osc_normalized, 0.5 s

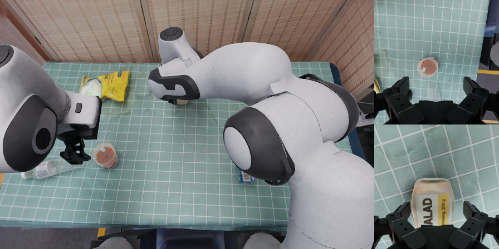R 610 27 45, -2 0 -100, -94 35 2, 85. L 322 256 297, -2 1 -100, -100 0 2, 85. Camera 130 -15 850, 39 1 -92, -3 -100 -2

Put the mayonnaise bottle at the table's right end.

[0.001, 0.001, -0.082, 0.000, 0.000, 0.000, -0.99, 0.000, 0.000, 0.000, 0.000, 0.000, 0.000, -1.00]
